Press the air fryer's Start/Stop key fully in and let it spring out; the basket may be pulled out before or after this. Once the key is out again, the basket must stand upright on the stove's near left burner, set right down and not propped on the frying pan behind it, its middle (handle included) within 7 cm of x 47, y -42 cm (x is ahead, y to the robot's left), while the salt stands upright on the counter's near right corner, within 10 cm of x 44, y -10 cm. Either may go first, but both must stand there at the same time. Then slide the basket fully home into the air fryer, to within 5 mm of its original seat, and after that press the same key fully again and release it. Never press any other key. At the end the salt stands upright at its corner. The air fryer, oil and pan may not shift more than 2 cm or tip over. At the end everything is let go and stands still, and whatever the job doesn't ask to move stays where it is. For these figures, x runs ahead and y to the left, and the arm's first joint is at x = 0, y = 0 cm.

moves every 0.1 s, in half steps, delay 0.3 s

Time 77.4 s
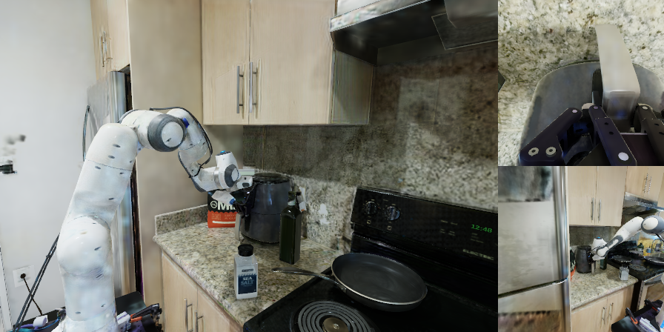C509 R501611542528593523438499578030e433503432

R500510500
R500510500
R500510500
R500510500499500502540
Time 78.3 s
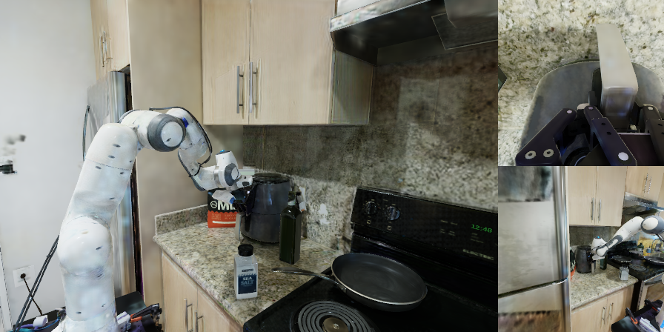C509 R502610542528593522437501578049e432503433

R493526494499500504516
R489530493499500504507
R488530492
R488526492
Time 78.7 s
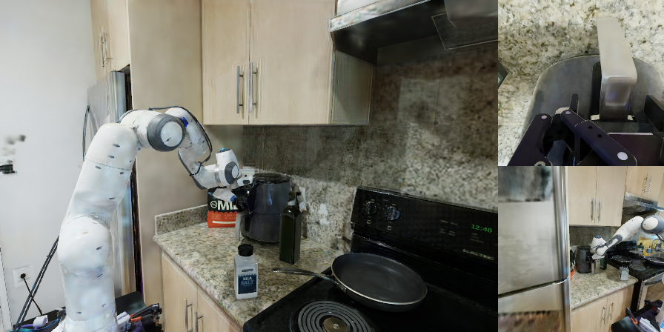C509 R503608543529593523438501578085e433504433

R488518492
R489508493
R491500493
R493496494
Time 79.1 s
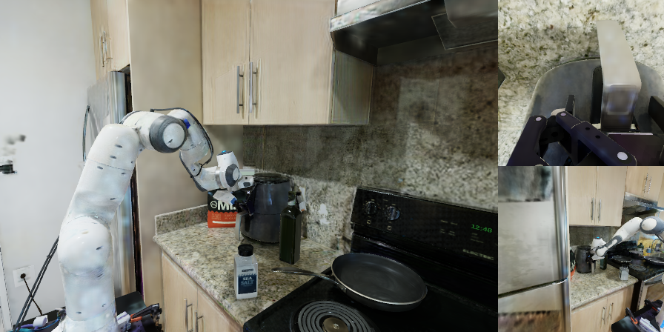C509 R503612543528593522438500578084e434504433

R495494495
R482494483498500501500
R469492471
R452478458
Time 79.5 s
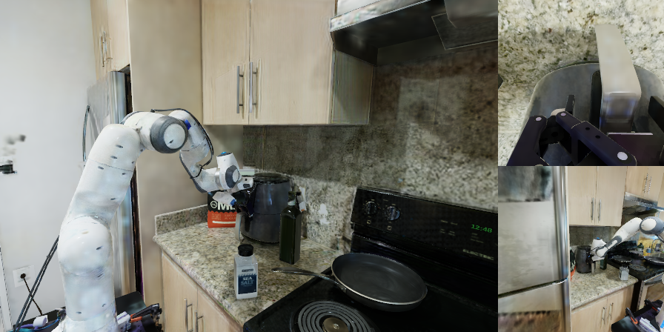C509 R502613542527594522437500578084e434504433

R439464450500502500500
R441426451505504495500
R447396452508508492500
R454374454509510488500
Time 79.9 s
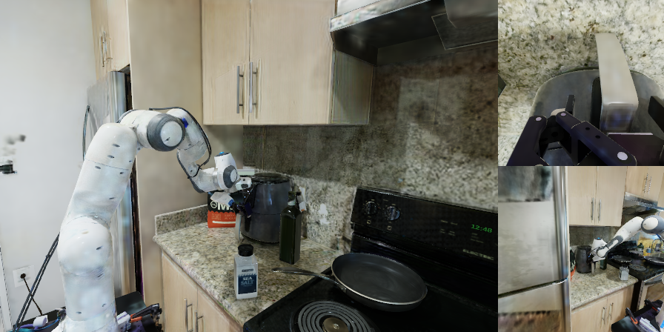C509 R498612539527594522437500578084e429502431

R458366457510514486500
R463382461509512488500
R466404464507512489500
R475444470502510494500
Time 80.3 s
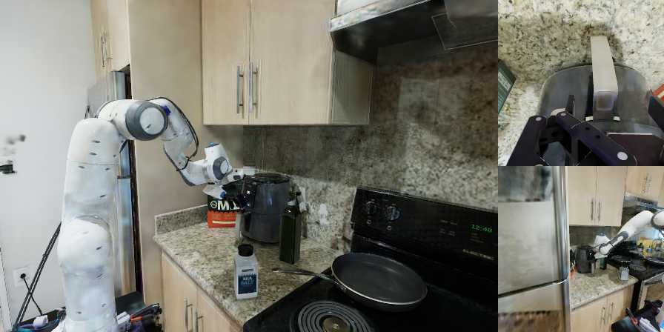C509 R492596535533591526439500579084e418495424

R481476478498508499500
R486498484497506503500
R490506491496504505500
R491506493496504505500
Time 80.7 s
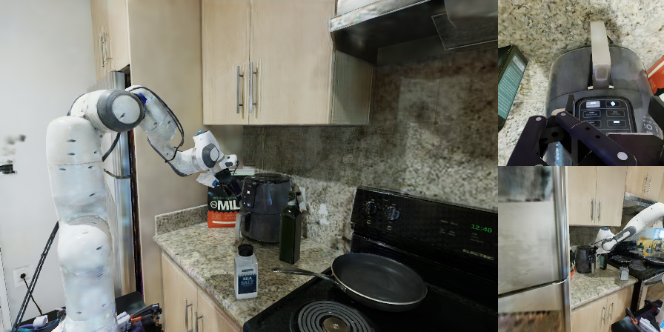C509 R489583532540587529442500581084e409492417

R493504494
R495500496
R496498499
R500496500
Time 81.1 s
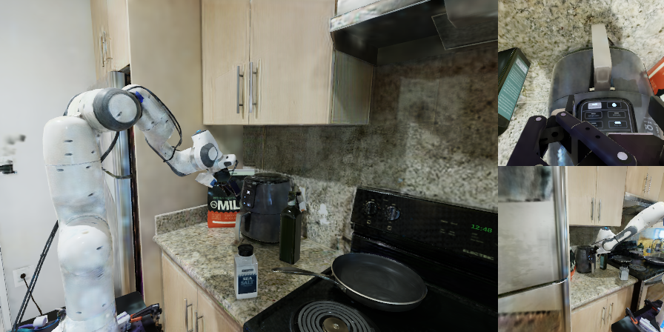C509 R489584531539588528443500582084e407491416

R504494501
R506496502
R506496502
R506498502
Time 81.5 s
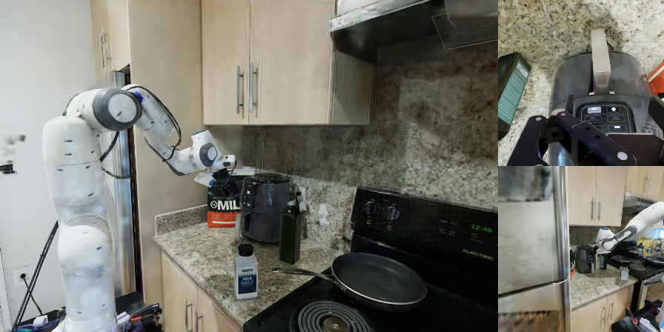C509 R487584531538589527443500582084e407491416

hold
hold
hold
hold
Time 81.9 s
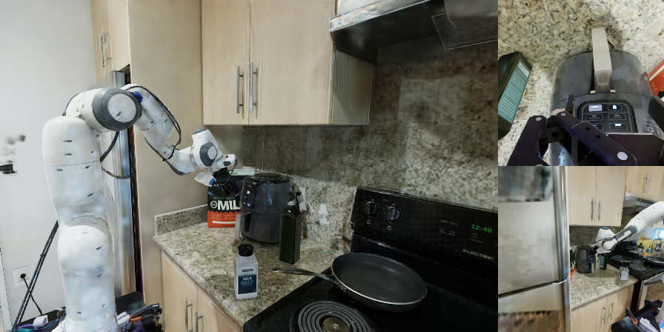C509 R488583531538588526444500583084e407491416

R512518503499502502460
R524534503497508503460
R536548506496510505460
R543554510496512505460
R544550514497510503460
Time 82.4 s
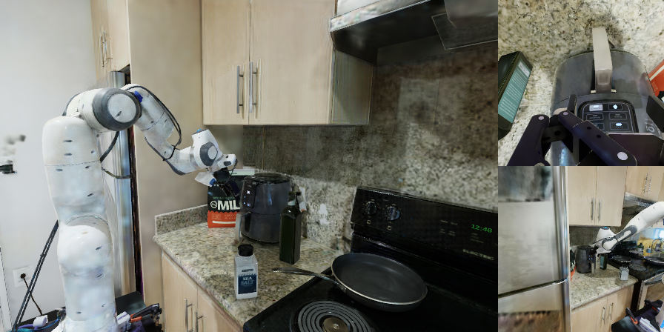C509 R489584530538589526445500583070e408492417

R541544516498510501460
R534532513498506501460
R529520514498504499470
R527512516499502498480
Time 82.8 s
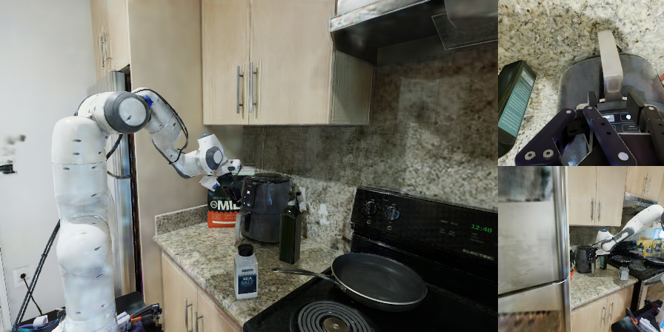C509 R493591530536590522449499586030e413493420

R527508516499502498490
R527508516
R527510514
R529512514
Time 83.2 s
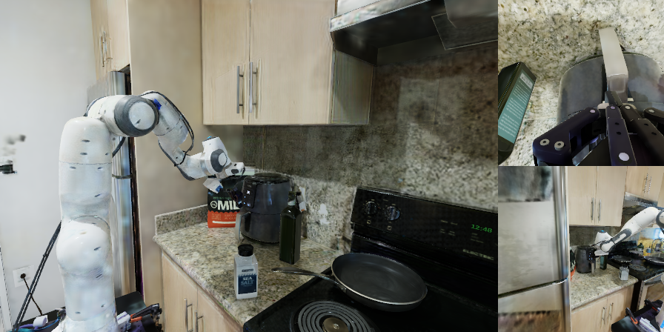C509 R496593532536591521451499587000e417494422

R524512511
R518510509
R513508506
R512506503
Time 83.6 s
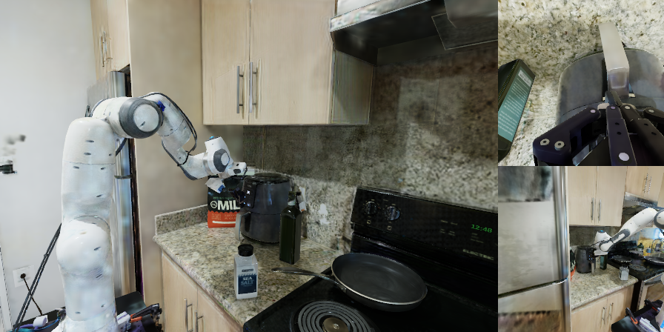C509 R498593533535591521451499587000e419495423

R510506503
R510506503
R508506502
R503506503
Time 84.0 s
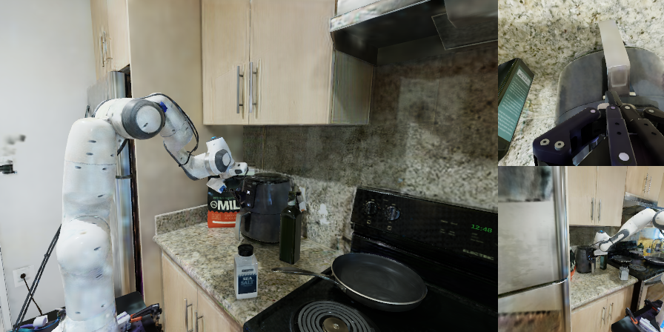C509 R499594534536591521451499587000e421496424

R501502504
R496500505
R497498503
hold
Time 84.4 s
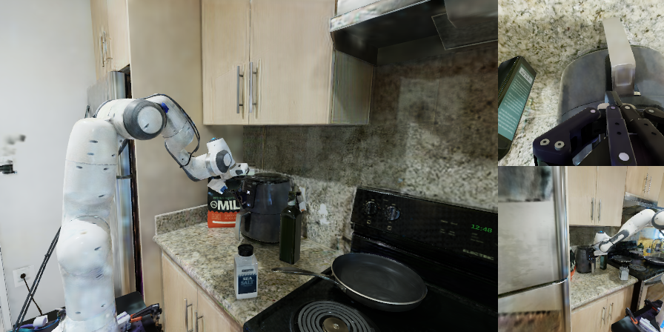C509 R500595534537591520451500587000e421496425

hold
hold
hold
hold
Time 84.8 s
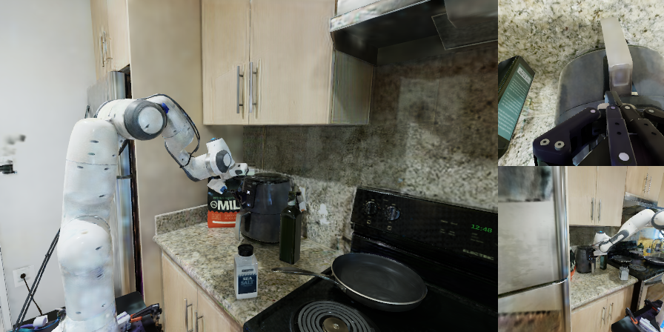C509 R500594534537591520451500587000e421496425

hold
R505500504
R512498509
R517498513
R520500516
R519504515
R517506515
R517506515
R515504514
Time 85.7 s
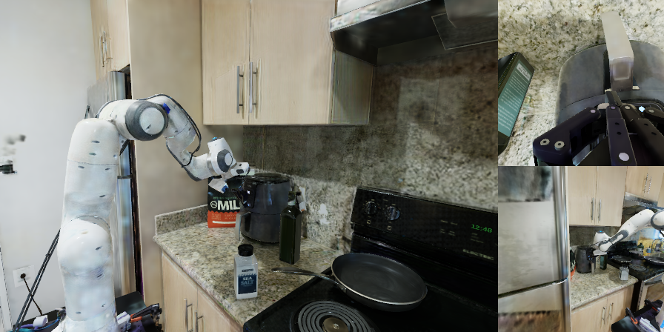C509 R502594536537590521451499587000e422497425

R511502511
R508502508
R508502508
R508502508
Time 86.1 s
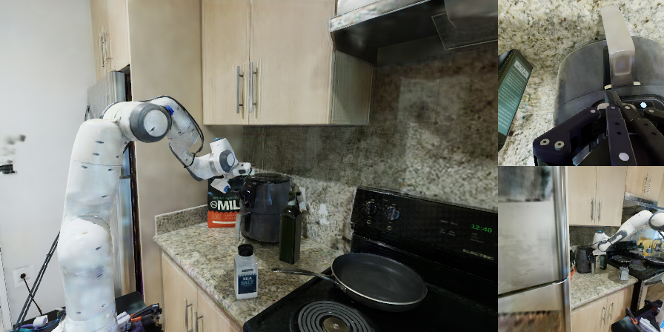C509 R504594537537591521452500588000e424498427

R508502508
R508502508
R508502508
R508500508
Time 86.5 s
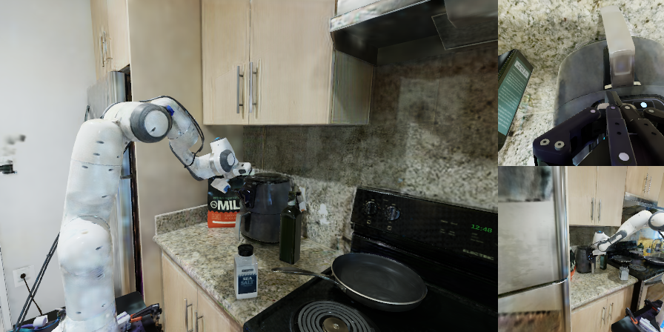C509 R504594537537591520452500588000e424498427

R508500508
R508500508
R508500508
R508500508
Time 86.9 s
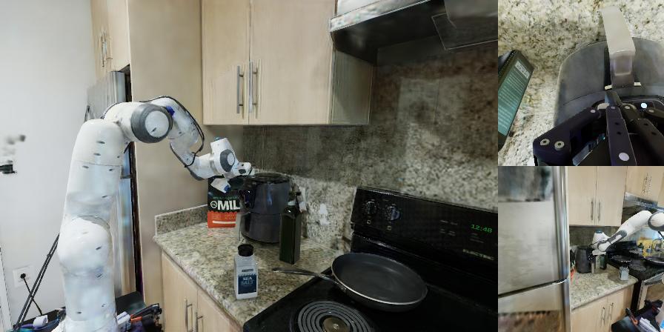C509 R504594537537591520452500588000e424498427

R508500508
R489500495
R472500480
R449486465
R429472449
R427464447
R414438437
R403420430
R404420428
